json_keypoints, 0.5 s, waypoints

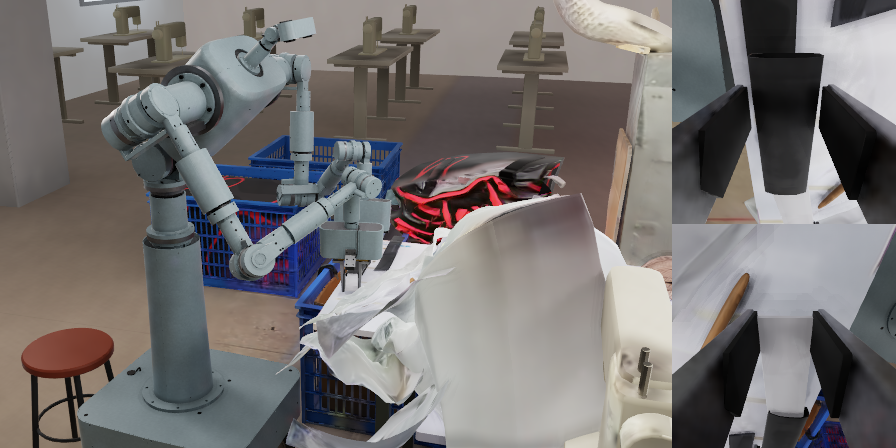R 360 -47 52, -4 13 -99, -97 -24 0, 33. L 328 127 52, 1 -14 -99, 100 8 0, 44. Camera 902 -1682 850, -32 88 -34, 94 34 0
{"right": {"points": [364.8, -61.9, 171.1, 386.3, -40.3, 52.1, 334.7, -53.3, 52.3]}, "left": {"points": [326.7, 143.7, 171.3, 359.4, 129.6, 52.4, 296.0, 124.3, 52.6]}}

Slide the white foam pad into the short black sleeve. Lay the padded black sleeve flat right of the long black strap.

{"right": {"points": [350.2, -49.5, 172.4, 370.2, -29.7, 53.4, 323.5, -36.5, 53.8]}, "left": {"points": [326.6, 143.6, 171.3, 353.9, 128.9, 52.4, 301.2, 124.6, 52.5]}}
